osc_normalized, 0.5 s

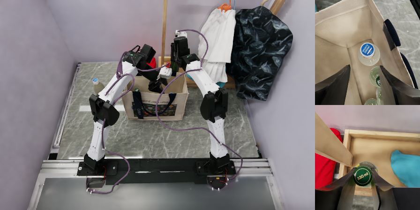R 598 -115 221, 88 5 -47, 6 -100 -1, 27. L 342 -42 245, -24 -81 -54, -95 32 -5, 51. Camera -176 10 961, 51 -1 -86, -1 -100 1

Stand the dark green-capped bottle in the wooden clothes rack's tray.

[-0.015, 0.004, -0.109, -0.020, 0.049, 0.009, 1.00, 0.004, 0.005, -0.002, -0.001, 0.006, 0.008, -0.17]
